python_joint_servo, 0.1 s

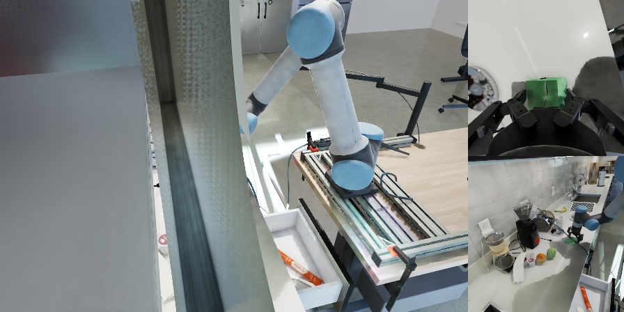R joints -221 -65 121 -157 -87 72, 504 -238 17, 17 -7 -98, -91 38 -18, 85. Camera 631 762 774, -19 -79 -58, -97 24 0
arm.servo_j([-3.852, -1.132, 2.118, -2.732, -1.516, 1.265])
arm.gripper.move(0.085)

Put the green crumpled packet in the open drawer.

arm.servo_j([-3.834, -1.104, 2.028, -2.562, -1.548, 1.279])
